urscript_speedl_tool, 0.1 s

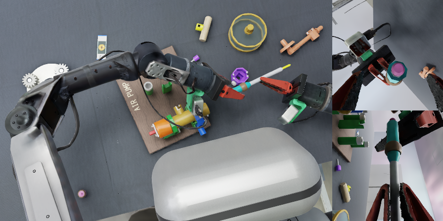R 247 875 234, -95 -2 31, 2 -100 0, 9. L 165 866 211, 85 50 -14, -31 71 63, 67. Camera 1037, 0 98 17, 100 0 0

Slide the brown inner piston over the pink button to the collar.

speedl(in_tool([0.013, 0.000, 0.004, -0.04, 0.06, -0.01]), a=5) # right
rq_move(255) # right
speedl(in_tool([0.011, 0.002, -0.037, 0.03, 0.10, -0.03]), a=5) # left
rq_move(67) # left
